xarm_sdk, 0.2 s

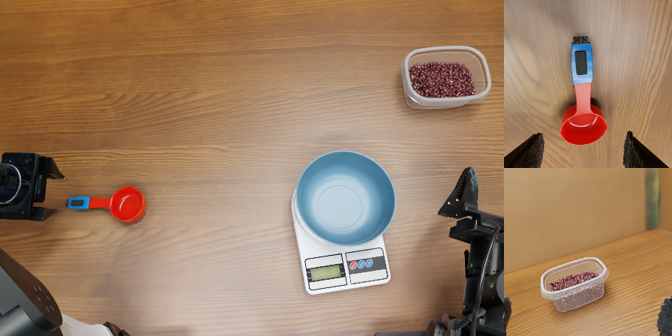R 235 -322 203, 96 -29 -3, -29 -94 -18, 89. L 276 373 114, 13 -28 -95, 98 -10 17, 49. Camera 33 42 912, 33 0 -95, -4 -100 -1
right.set_servo_cartesian([234.8, -322.3, 202.9, -98.2, -79.4, -99.1])
right.set_gripper_position(850)
left.set_servo_cartesian([276.1, 372.6, 113.6, 170.1, 15.4, 81.5])
left.set_gripper_position(469)

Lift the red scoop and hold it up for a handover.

left.set_servo_cartesian([276.8, 369.3, 74.2, 170.4, 15.8, 81.1])
left.set_gripper_position(459)
